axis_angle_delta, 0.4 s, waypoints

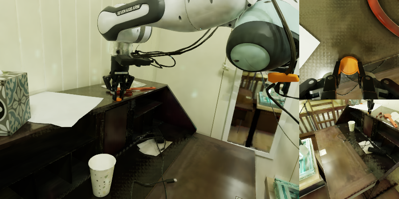R 721 -43 273, 0 1 -100, -38 -93 -1, 30. Camera 282 568 495, 41 -86 -28, -88 -46 10

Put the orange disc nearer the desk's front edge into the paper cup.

position: 0.1 -0.2 -0.1; rotation: -0.98 -0.03 -0.19 0.6; gripper: 0.0
